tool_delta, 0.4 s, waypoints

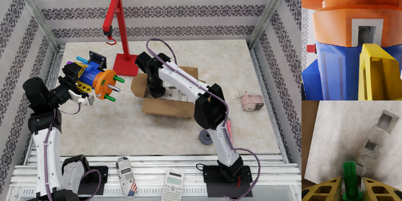R 10 842 521, 1 99 15, 25 15 -96, 20. L -250 627 458, 59 15 79, -7 99 -13, 86. Camera 956, -2 87 49, 100 2 0

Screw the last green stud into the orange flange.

R504501500499500502514 L500500500500500500460
